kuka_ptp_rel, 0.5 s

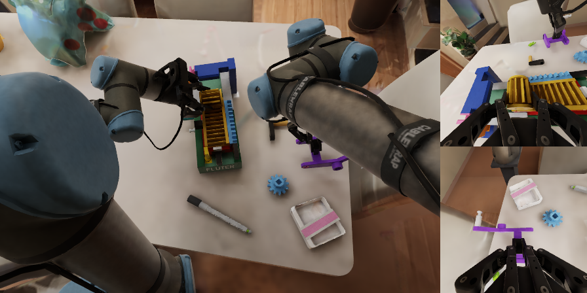R joints -54 -111 -98 -87 90 -154, 454 -134 88, -38 -25 -89, -21 96 -18, 15. L joints -68 -104 -126 -33 45 99, 565 181 110, 34 -64 -69, -94 -25 -23, 57. Camera 84 12 758, 45 15 -88, 16 -98 -8

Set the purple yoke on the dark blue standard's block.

R: GRIP(0.0)
L: PTP_REL {A1 -0.02, A2 -0.06, A3 0.38, A4 -0.74, A5 0.02, A6 -0.04}
L: GRIP(69.5)
